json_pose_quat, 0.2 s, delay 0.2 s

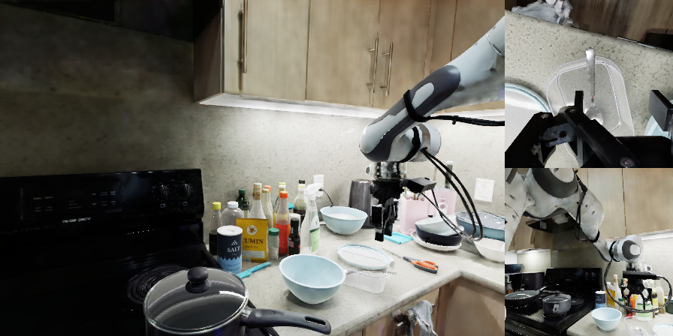R 593 -169 176, -4 2 -100, -27 96 3, 66. Camera 158 498 451, 88 -46 -12, -47 -88 2
{"arm": {"position": [0.593, -0.169, 0.176], "rotation": [0.016, 0.134, -0.991, -0.013], "gripper": 0.066}}

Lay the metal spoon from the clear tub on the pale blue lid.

{"arm": {"position": [0.635, -0.174, 0.133], "rotation": [0.001, 0.154, -0.988, 0.000], "gripper": 0.061}}
